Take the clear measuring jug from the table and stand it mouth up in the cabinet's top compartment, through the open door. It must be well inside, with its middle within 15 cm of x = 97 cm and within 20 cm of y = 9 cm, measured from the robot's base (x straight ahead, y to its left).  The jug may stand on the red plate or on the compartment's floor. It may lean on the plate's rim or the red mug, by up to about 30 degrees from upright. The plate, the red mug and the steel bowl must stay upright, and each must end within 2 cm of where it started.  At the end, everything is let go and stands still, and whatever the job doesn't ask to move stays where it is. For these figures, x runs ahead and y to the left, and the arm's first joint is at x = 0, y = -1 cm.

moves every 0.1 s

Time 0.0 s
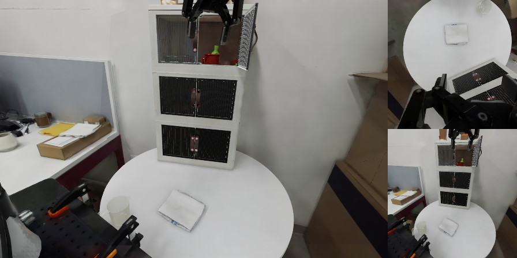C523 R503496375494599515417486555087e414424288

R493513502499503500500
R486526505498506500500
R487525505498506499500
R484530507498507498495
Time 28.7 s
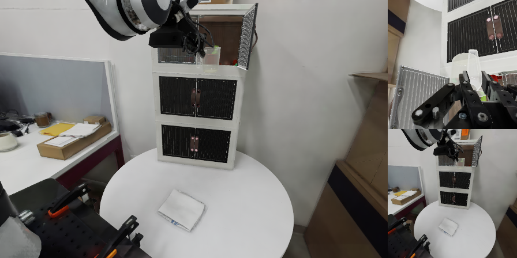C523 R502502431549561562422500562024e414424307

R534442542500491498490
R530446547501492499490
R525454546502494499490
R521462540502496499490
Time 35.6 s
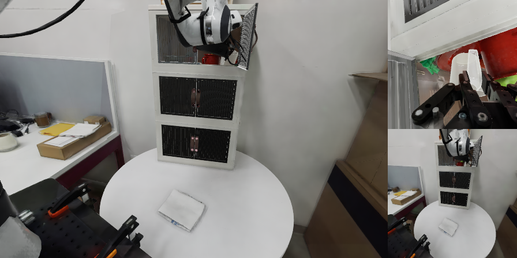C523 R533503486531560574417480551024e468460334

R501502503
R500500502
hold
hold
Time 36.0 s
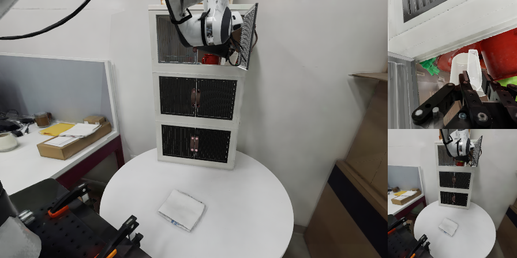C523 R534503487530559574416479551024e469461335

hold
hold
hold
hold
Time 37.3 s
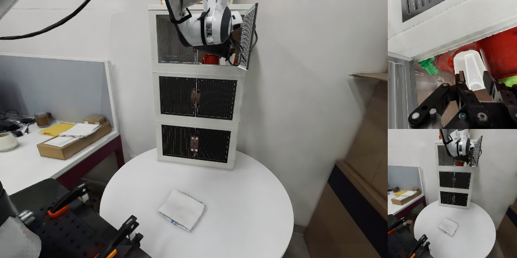C523 R533503487530560574416479551035e469461335

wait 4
R498496492
R496492485
R493486474
R490482465
R484480458499500498513
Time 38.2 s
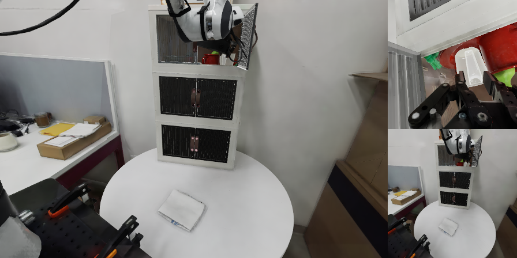C523 R533499482531560574417479551036e467456330

R479480453498500497513
R477484455498500497511
R476486455498500498512
R477489458499500498511
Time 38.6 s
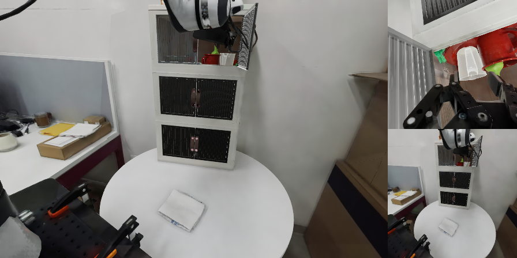C523 R529493471532561573416482552055e463447321

R479490462499500498508
R482492468
R485494477
R487494481500499498506
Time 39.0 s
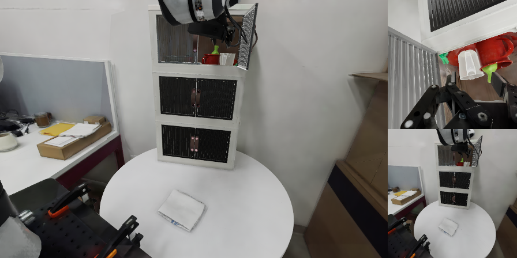C523 R525491462533562571416484552060e458440314

R489494485501499498506
R491493487502499498505
R492493488502499498500
R492492489
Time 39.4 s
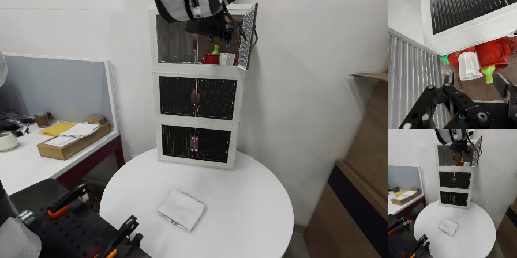C523 R523490459533562571416485552066e455438311

R492492490
R493491490
R494492492
R495493495
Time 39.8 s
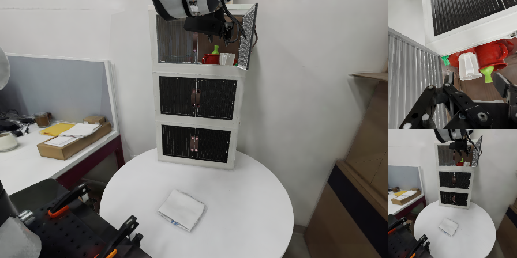C523 R522489456533562571416486552066e454437309

R496493498502499498500
R496493499502499498500
R497493500503499498500
R497493500503500498500
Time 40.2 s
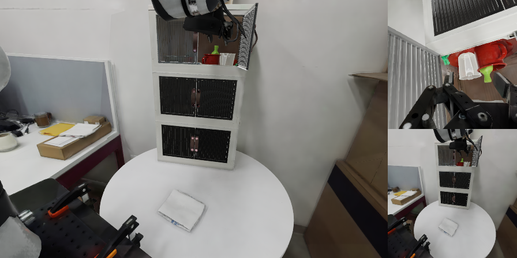C523 R521489456534562571416486552066e453436309

R498495500
R499497500
R499498500
hold
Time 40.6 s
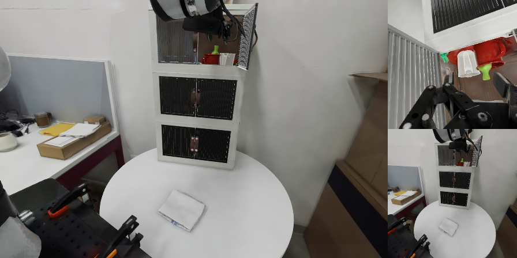C523 R521488456534560572415487551066e452436308

hold
hold
hold
hold
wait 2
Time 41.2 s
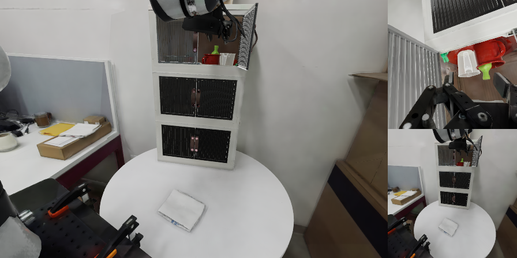C523 R521488456534560572416486552066e452435308

hold
hold
hold
hold
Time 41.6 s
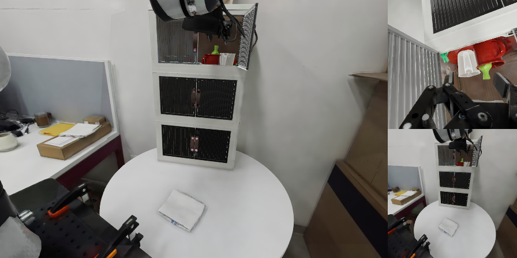C523 R521488456534560572416486552066e452435308

hold
hold
hold
hold
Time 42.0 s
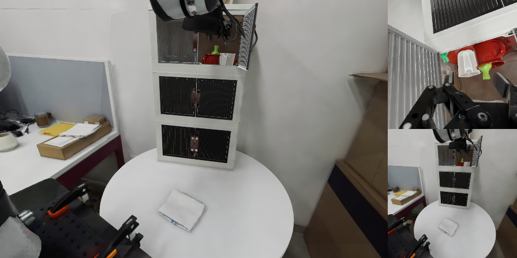C523 R521488456534560572416486552066e452435308

done
